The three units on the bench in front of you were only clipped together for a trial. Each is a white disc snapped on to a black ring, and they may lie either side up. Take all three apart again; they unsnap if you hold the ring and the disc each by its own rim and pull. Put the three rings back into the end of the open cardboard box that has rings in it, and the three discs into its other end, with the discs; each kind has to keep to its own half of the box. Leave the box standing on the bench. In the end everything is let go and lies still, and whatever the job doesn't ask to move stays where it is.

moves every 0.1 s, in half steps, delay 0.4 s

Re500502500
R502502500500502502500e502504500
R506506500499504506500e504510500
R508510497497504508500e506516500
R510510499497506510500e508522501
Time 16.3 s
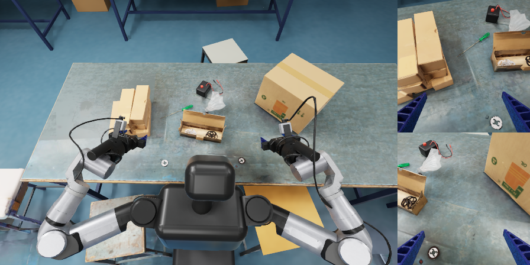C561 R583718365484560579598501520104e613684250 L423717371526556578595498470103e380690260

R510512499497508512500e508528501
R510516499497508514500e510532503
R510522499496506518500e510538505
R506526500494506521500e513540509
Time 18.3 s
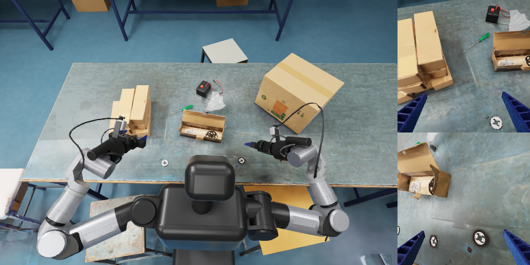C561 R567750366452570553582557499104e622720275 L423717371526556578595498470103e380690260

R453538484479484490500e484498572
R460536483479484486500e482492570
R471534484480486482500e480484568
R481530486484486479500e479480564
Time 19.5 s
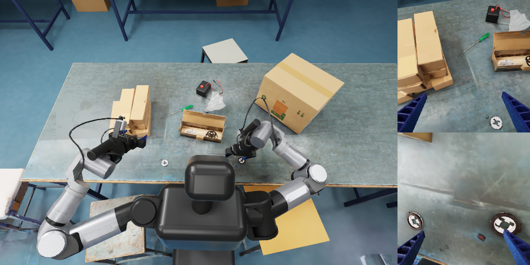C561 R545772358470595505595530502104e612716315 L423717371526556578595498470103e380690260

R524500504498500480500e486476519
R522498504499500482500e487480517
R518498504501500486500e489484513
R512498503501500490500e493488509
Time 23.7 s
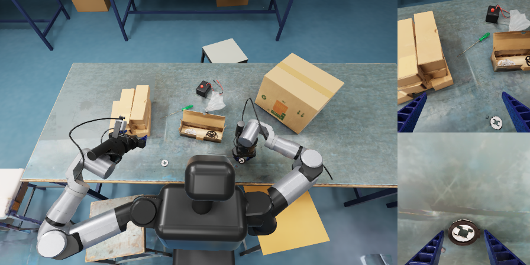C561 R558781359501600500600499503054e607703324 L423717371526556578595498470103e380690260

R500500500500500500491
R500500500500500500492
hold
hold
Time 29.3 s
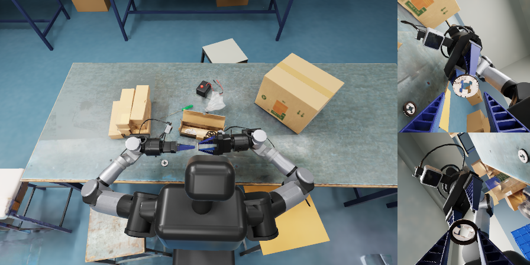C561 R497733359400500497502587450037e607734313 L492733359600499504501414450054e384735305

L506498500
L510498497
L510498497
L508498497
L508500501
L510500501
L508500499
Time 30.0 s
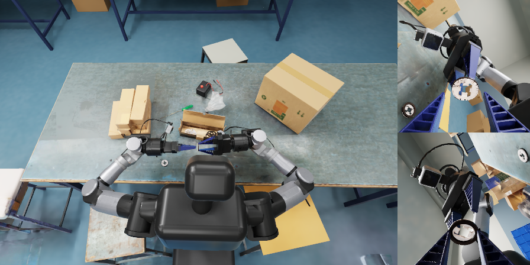C561 R496733359400500496502587450037e607734313 L494733359600499504501414450054e385735305

L504500500
L504500500
hold
hold
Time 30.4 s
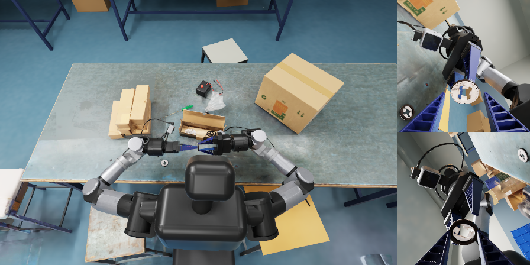C561 R496733359400500496502587450037e607734313 L495733359600499504501414450054e385736306

L500500500500500500475
L500500500500500500475
L500500500500500500486
L500500500500500500494
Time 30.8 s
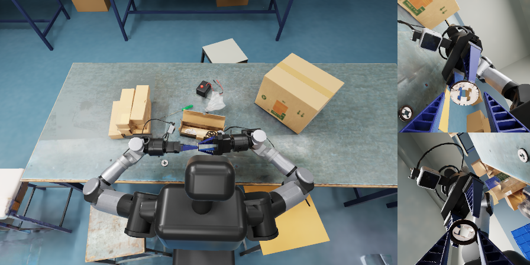C561 R496733359400500496502587450037e607734313 L496733358600499504501414450054e385736307

L500500500500500500494
L500500500500500500494
L500500500500500500504
hold
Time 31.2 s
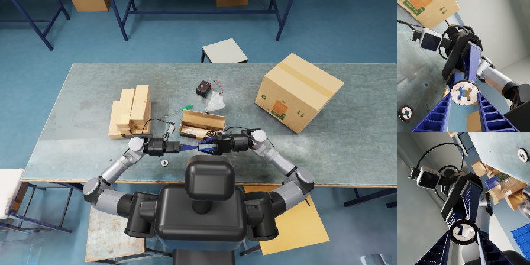C561 R496733359400500496502587450037e607734313 L496733358600499504501414450036e385736307

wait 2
R502500502 L498500500
R504500502 L496500500
R508500501 L492500501
R512500501 L488500501
R512500505 L490500503
R510502505 L490502505
R508500501 L492502501
R508500501 L494502500
R504500502
hold
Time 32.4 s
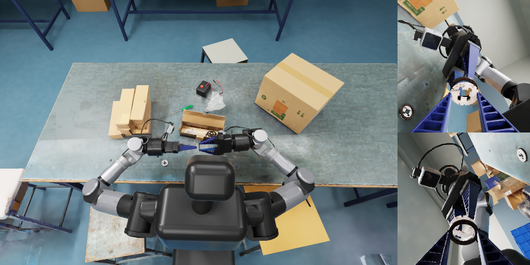C561 R498733359400500496502587450037e608733313 L495732358600499504501414450036e385736306

hold
R510500501 L497502506500500504500
R518500502 L497504510499500506500
R522502504501500494490 L496514528500496520500
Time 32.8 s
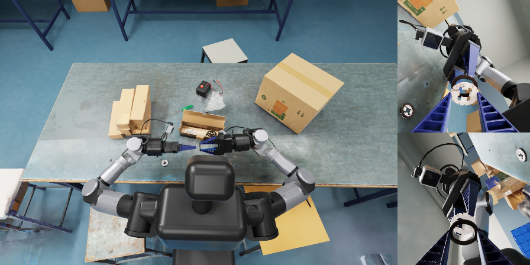C561 R498733359400500496502587450037e608733313 L494733358600499504501414450036e385735306

R522504504503500486490 L494526545499492532500
R521502506506500477490 L493524555501490538500
R518502504508498473490 L493526555499490538500
R518504504508498471490 L493524555501492538500
R519506506508498471490 L491524555501492540500
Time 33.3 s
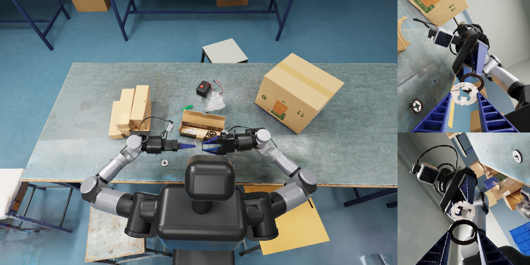C561 R502734359400503496505587450037e609731312 L493735362599510506511414451036e384730309

R517506509510498471490 L491522555499492540500
R517506509508498471490 L493522555499490538500
R517506509508498473490 L494524553501490538500
R517508511508498471490 L492524553501492538500
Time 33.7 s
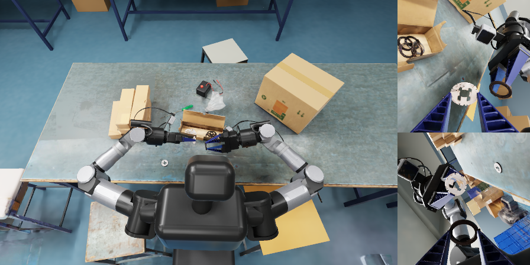C561 R506734360402520497519586453037e612722313 L491740372593534512535419453036e384719316

R515508513508498471490 L492522553499492538500
R515506515508498473490 L493522555499492538500
R515508515508498471490 L494522555499492538500
R517508515508500471490 L493524555499490538500
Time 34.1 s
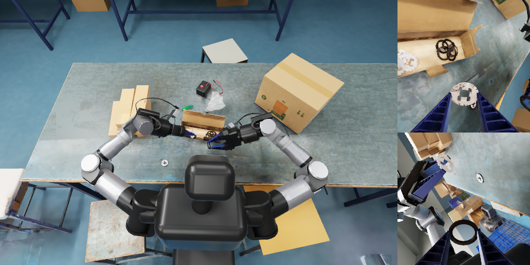C561 R510736362409542497539582459037e612711316 L489747385576562518563435458036e392709328

R515506513510498473490 L492528551499490538500
R515508513508498471490 L492532547499490538500
R513508515508498471490 L493540539499490538500
R513508515508498473490 L495548531499490538500
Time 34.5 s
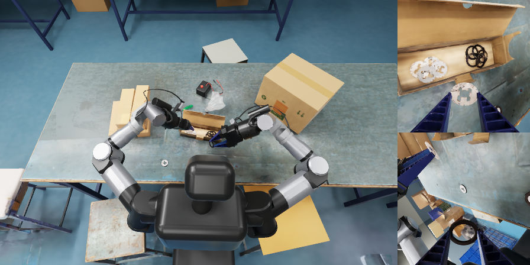C561 R513738365420560499556574464037e610705319 L487752396554581521581455463036e404705339

R513508515508500473490 L496554518499492540500
R515508513508500471490 L495556512499492540500
R515506513508498471490 L497550506499490538500
R513506515508498471490 L496544502499490536500
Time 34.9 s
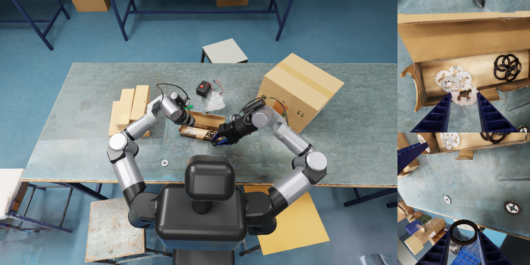C561 R517740368434575502571563468037e607699323 L485760405528593524593480470036e420702347

R513508515508498471490 L498528502500494522500
R515508513508498471490 L498518502499498508500
R515506515508498473490 L496504502500498502514
R515506515508498473490 L500500500500500502512
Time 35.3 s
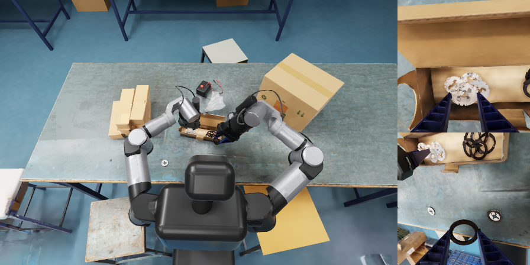C561 R520742371451587507582549471037e602694328 L484771407499597524597507476036e436703351

R515508515506500471490 L500494500500500502507
R515508513506500471490 L500490500
R513506513508498473490 L502462500
R513506513508498473490 L502436500
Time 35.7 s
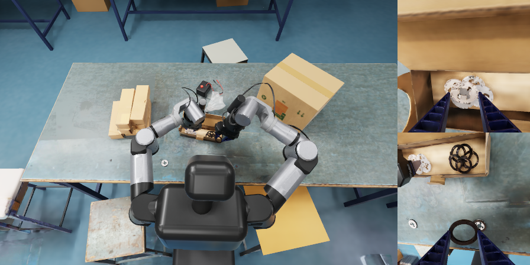C561 R524744374469595511591533475037e596690332 L484774407492597523597513478043e442704352

R509504509504500482490 L502444504
R509504509505500484490 L499450490501500494500e480462496
R513504511504500482490 L496442476501500490500e461456491
R509504509504498482490e474472502 L494438480503500492500
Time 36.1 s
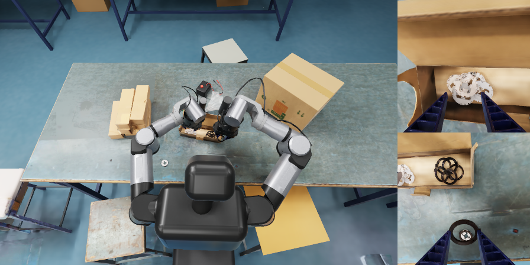C561 R527745377489598516596515476037e589687336 L484770406491597523596514478047e442702351

R511504511506500479490e468466503 L497454464500502480500
R517504515508500473490 L496462450501502466500
R508512523506498475490 L489476443503502460500
R497518532505498484490 L493486438501504460500
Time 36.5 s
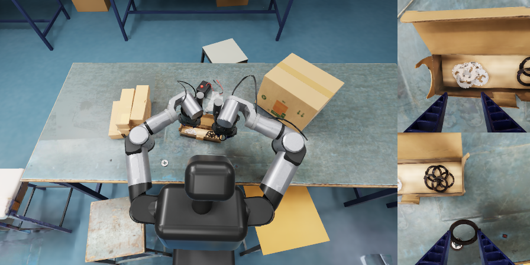C561 R529746379501598519597503477037e583685338 L483758404496597523597509478047e436695350

R481524540501500492490 L491490441501504462500
R470526545e445504517 L493488444501502462500
R463526543e445504515 L494490446501502460500
R467520541 L492490451501502460500
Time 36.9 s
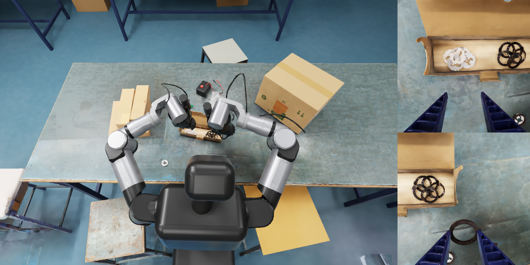C561 R531748382515596523597490478037e576681340 L482751395516596524597489478047e419694346

R467526539 L490492451501500462500
R471532537 L492492452501500462500
R480546526 L492494452500502478500e457504437
R487550517 L489496459500500494500e477496460
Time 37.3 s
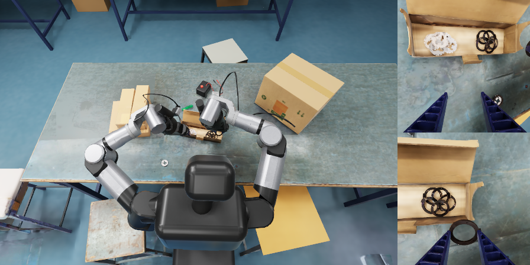C561 R525754391519596523597487478037e565684344 L480748383547585524588458476047e396697332

R491546511 L495492464
R493536511 L496494472
R495530508 L498496478
R499520506 L499498486
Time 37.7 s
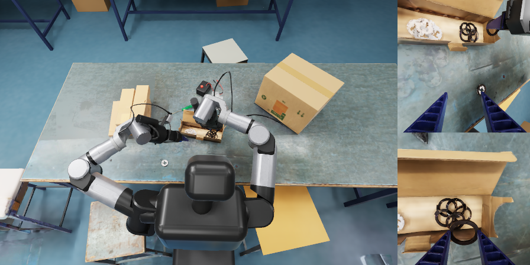C561 R519761397518595524597487478037e557688346 L478746374564573524577441475047e385698318

R500516502 L499498490
R500516502 L500498494
R500518500 L500498494
R500514500 L500498496
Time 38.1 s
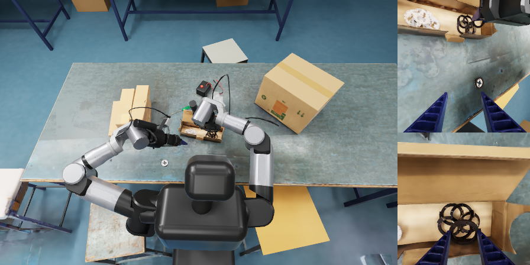C561 R517768399519595523597487478037e554692347 L478745368564573524577441475047e383696313

R500512500 L500498496
R500514498 L500500496
R500514498 L500500496
R502510500
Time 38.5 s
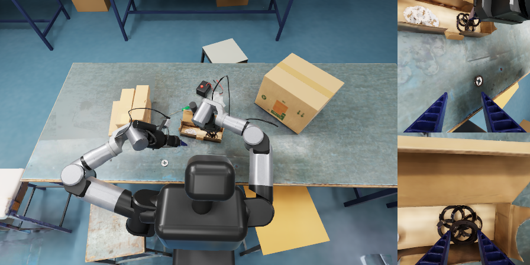C561 R517770399519595523597487478037e554694347 L477745367564573524577441475047e382695312

R500504500
hold
hold
hold
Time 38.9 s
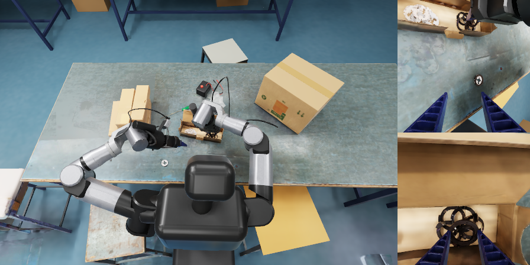C561 R517773399519595523597487478037e554695347 L477745367564573524577441475047e382694311

R500500500500500500514
R500498500500500500512
R500492500500500500508
R500484500
R499458492
